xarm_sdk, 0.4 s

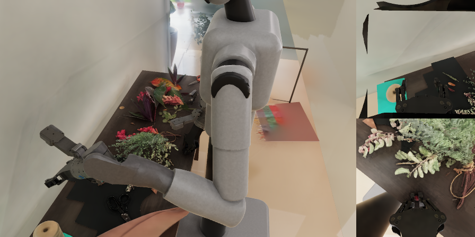R 155 -62 13, 34 32 -88, 68 -74 0, 11. L 461 322 231, 77 -22 -60, -27 -96 1, 72. Camera -2 744 848, 18 -76 -62, -97 -23 0
right.set_servo_cartesian([154.6, -62.1, 12.6, -179.8, -27.8, 42.4])
right.set_gripper_position(130)
left.set_servo_cartesian([461.3, 322.3, 230.5, 179.1, -52.9, -14.7])
left.set_gripper_position(850)

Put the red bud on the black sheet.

right.set_servo_cartesian([153.9, -61.5, 38.9, -179.7, -27.7, 42.4])
right.set_gripper_position(80)
